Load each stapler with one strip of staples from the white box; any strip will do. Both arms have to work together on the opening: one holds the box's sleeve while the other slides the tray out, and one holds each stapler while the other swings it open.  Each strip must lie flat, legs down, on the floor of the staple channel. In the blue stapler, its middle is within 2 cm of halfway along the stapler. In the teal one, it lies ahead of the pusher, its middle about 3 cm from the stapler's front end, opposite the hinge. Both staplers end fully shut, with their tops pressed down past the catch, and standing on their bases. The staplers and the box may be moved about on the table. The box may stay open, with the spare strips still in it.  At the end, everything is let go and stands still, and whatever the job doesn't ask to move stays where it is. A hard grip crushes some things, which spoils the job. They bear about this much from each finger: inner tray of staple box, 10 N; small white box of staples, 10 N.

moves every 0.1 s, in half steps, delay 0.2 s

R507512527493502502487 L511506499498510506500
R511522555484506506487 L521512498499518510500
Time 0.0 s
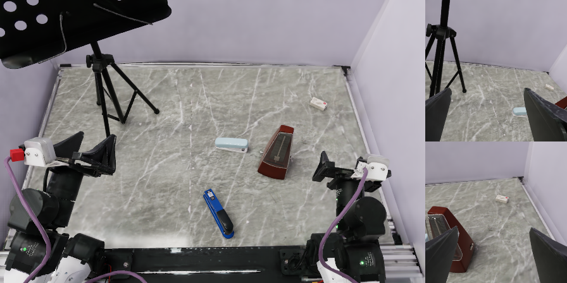C558 R584674347516490598599499484088 L438653346519474595591467473088

R516530575479508508491 L532516497498526514500
R510528586480506511500 L545522494497536518500
R511514584488506511500 L554530495494542521500
R512496574497508510500 L554534495494542521500
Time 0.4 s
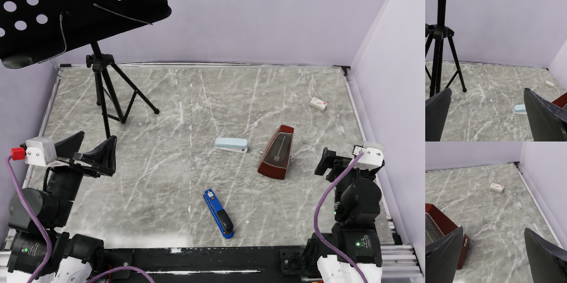C558 R586679353520502598598498480076 L438653346522475594591470471088

R518488576501510511500 L556538493493544523500
R517478580503510511500 L557538489495548524500
R520464575507512510500 L551534490498542522500
R520456581507512510500 L549532489498542522500
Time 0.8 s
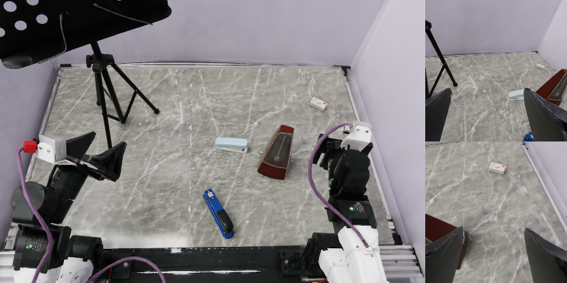C558 R587692366522523595597499478076 L445657346540481589587477456088

R522456583508512509500 L549530487500542523500
R523456586508514509500 L543528487502542521500
R524466590504514509500 L539528488504540522500
R526472591502516509500 L537528488504538522500
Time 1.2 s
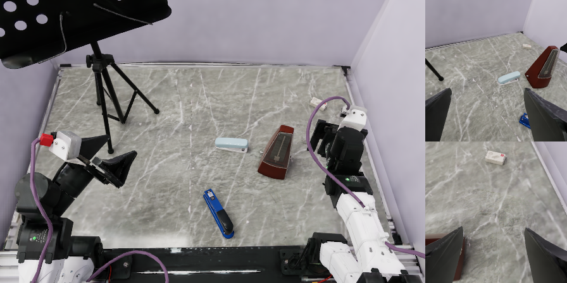C558 R589698377524535590597501474076 L451662346557489581579482442088

R529474594500518508500 L539526486506540523500
R523466571505516506500 L531516488506530516500
R524470569503514505500 L528516489506530516500
R525476572501516504500 L529516487506532516500
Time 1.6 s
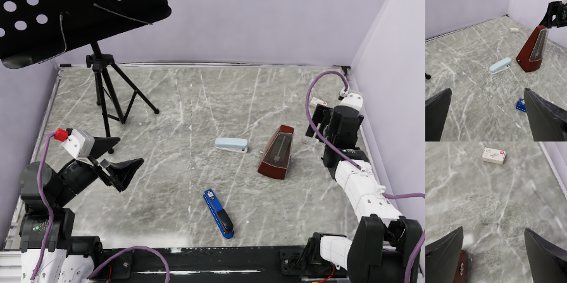C558 R591703390526546585595502470076 L455667346570496571571488430088

R529486587494516507500 L533520487505536518500
R527490566494514505500 L527514487506530514500
R526498560492514506500 L528512483506532516500
R526498560490516505500 L529510479508534517500
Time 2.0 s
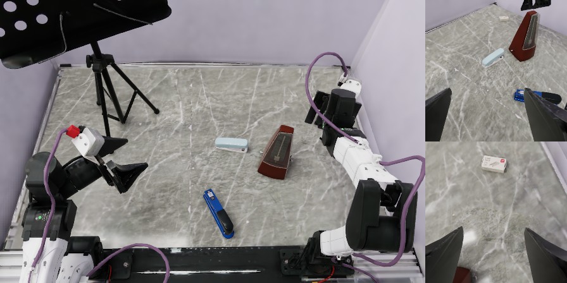C558 R593704399528550582594503466076 L458670346577501564564491423088

R527500581488516507500 L533512480505538518500
R523496563491514504500 L526508482506530514500
R524506555486514504500 L526508481506532514500
R526506555484516504500 L525508478508534515500
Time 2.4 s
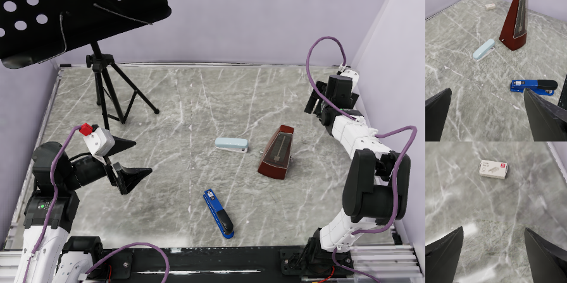C558 R595710411529559575592504462076 L462675346585509552552494415088

R529502573486516504500 L529508477508538517500
R529512573484518506500 L522502481507530512500
R528518556482516505500 L516500482507522506500
R525510545484516504500 L509492482508514502500
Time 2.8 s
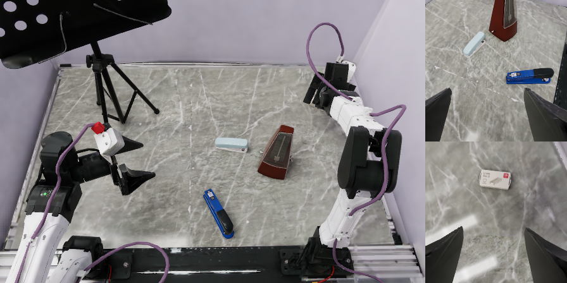C558 R597715421529567568591503458076 L465678346590516541542497409088

R522500533489512503500 L507484481509512498500
R520494525489512501500 L507482481507510498500
R519490522492510500500 L507482481507510498500
R519486522494510498500 L506484485505508497500
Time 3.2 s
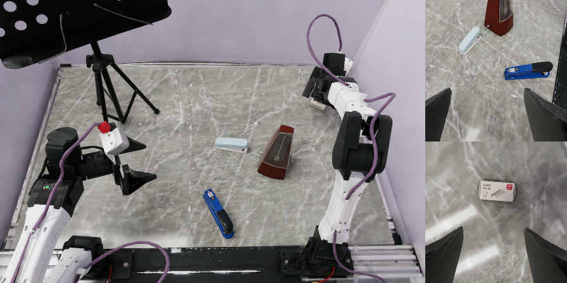C558 R599721429529574560589502454076 L466680346591518537538498408088

R518488518496510499500 L505488491504506499500
R518488516496510499500 L504492495
R518484516498510499500
R520484518499510498500
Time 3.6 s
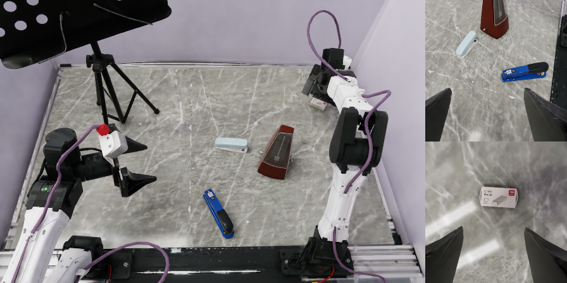C558 R599723432529578556588501453076 L467678344592517534535500406088

R518484516499508498500
R518480511499508496500 L499502504
R515478506501508496500
R515474504503508497500
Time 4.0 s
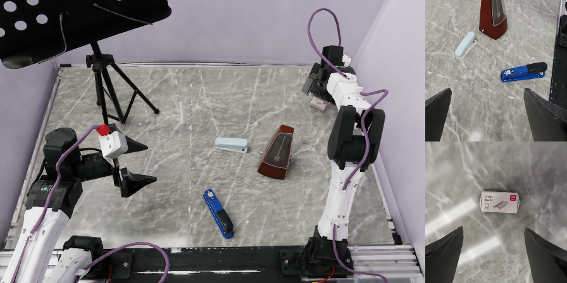C558 R600725434529579554588501452076 L467678343593517534534500406088

R515472504504506495500
R517470507506506495500
R517470507506506495500
R514474508506506495500
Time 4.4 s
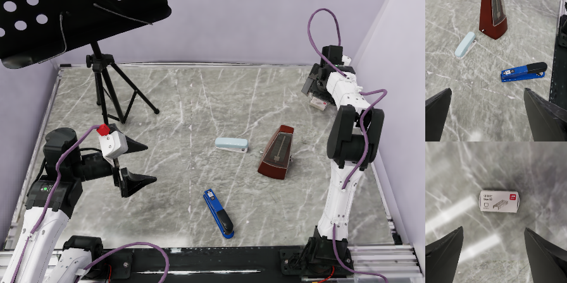C558 R600725434528581552587501451076 L467678343593517534534500406088

R510482503503504497500
R504490499
R501496498
hold
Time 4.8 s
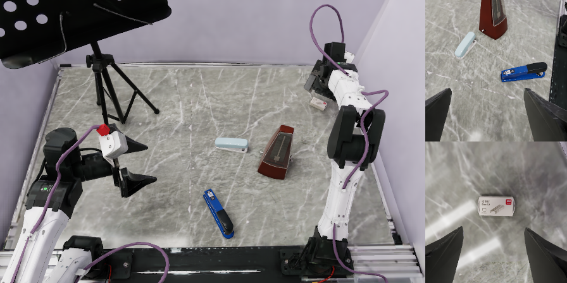C558 R602722435531579553586500449076 L467678343593517534534500406088

hold
R499496502
R499496502
R499496502
R499496502
R499496502
R499496502
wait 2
R502524507502502499500
R505544512505504497500
R508560517507506498500
R507562510503506497500
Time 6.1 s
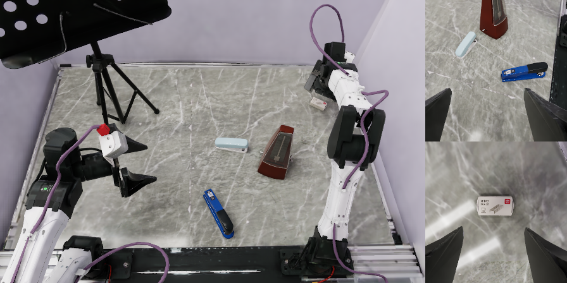C558 R602722435532578553586500449076 L467678344593517534535500406088

R507570506
R507568504
R505568504
R506568502
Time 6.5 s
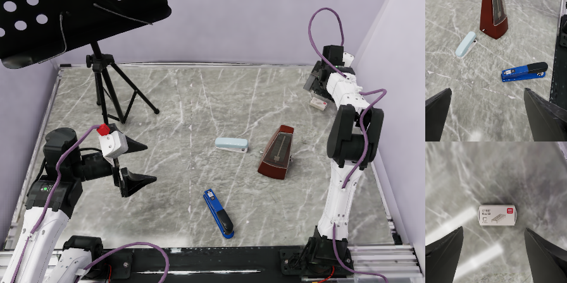C558 R603725438534576556585501447076 L467678344593517534535500406088

R507566498
R507562496
R506560495
R506560495
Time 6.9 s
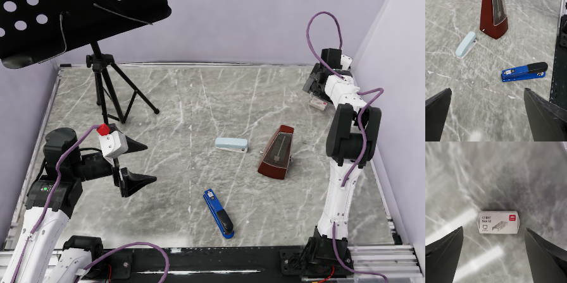C558 R603729440534576556585501447076 L467678344593517534535500406088

R504558495
R502554492
R503548490
R503544488
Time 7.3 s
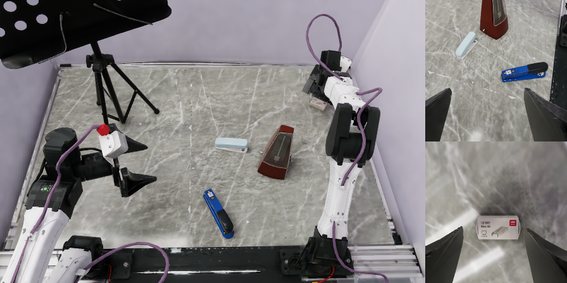C558 R604731440534575556585501447076 L467678344593517534535501406088

R501542488
R501540488494502498495
R500528492496502499495
R501512498500500500495
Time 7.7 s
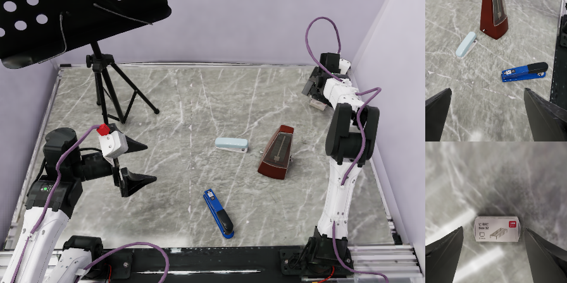C558 R604735440534576555585501447075 L467678344593517534535501406088

R499496502502500501495
R499490504504500499495
R499490502502500501495
R500492500502500501495
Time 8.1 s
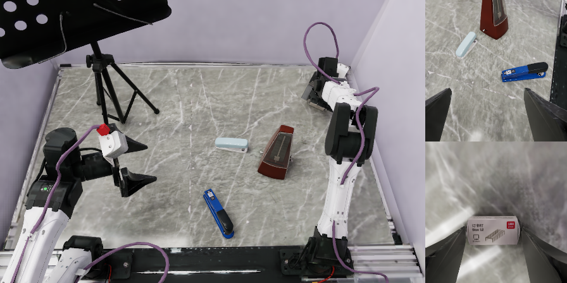C558 R604738439535577554584500446068 L467678344593517534535501406088

R500492500500500500495
R500492500500500500495
R500492500500500500495
R500492500500500500495
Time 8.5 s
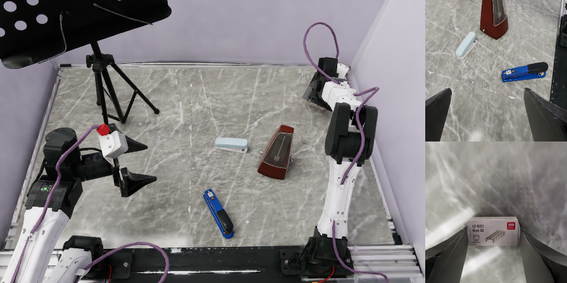C558 R604738439535577554584500446061 L467678344593517534535501406088

R500492500500500500495
R500492500
R498492499
R500492500
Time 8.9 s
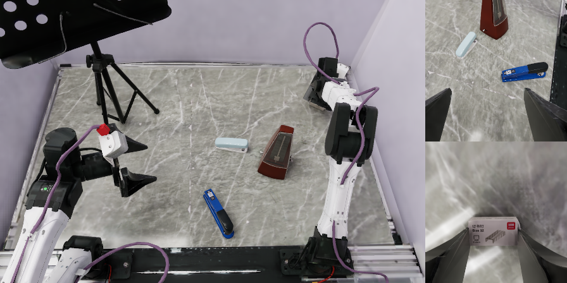C558 R604738439535577554584500446056 L467678344593517534535501406088

R500492500
R500492500
R500492500
R500492500
R499492502
R499494502
R499494502
R499494504
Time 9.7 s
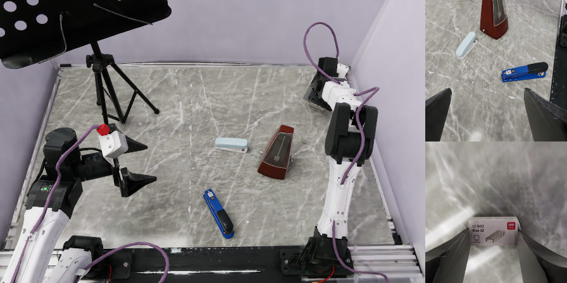C558 R604738439535577554584499446056 L467678344593517534535501406088

R501494504
R501494504
R501494504
R499494504
R501494504
R501494504
R495466496 L487506511489494495495
R491436489 L474512524480488490495
R488426484 L472514525476488489495
R464426481502496494500 L470518525470488487495
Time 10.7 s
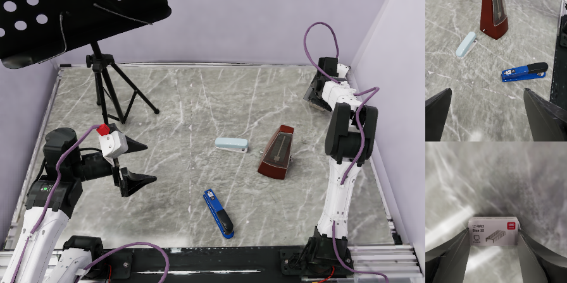C558 R604738438535577553584499446056 L466678344592516535536500407086

R442440479501492490500 L475520520469490485495
R418462474496488486500 L474518518470490483495
R400482465490478478500 L471520523466488482495
R399496454483472472500 L466528525462486479495
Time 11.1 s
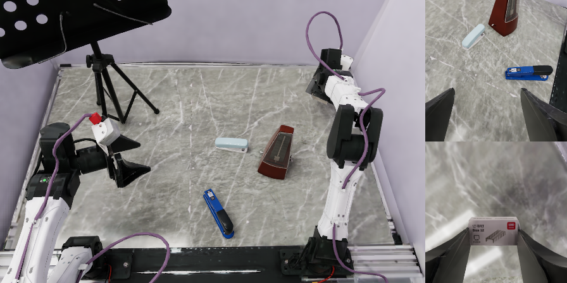C558 R603727437536575556584499446056 L461681350589518541544487411080

R435508458482480474500 L476524518470490483495
R445502459484478470500 L476526518468488480495
R448496458483476464500 L478530519468488480495
R460502459484480470500 L482528513472490482495
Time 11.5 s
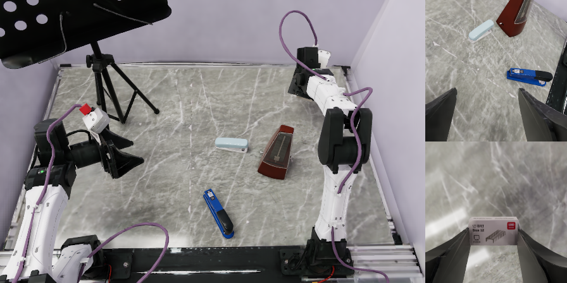C558 R586720435536572560590490457056 L455684356586519548551469420074

R443494459485474466500 L481544515466488482495
R436492456485472465500 L483552514462486479495
R456500458484478468500 L487546509468490482495
R448496458485474466500 L489558509464486481495
